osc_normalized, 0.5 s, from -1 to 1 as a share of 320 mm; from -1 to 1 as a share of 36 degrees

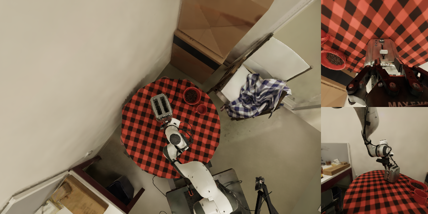R 732 73 202, 32 0 -95, 0 100 0, 44. Camera 734 124 1544, 10 -3 -99, -34 -94 0

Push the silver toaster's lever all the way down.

[0.000, 0.000, -0.098, 0.002, 0.005, 0.004, 0.99]
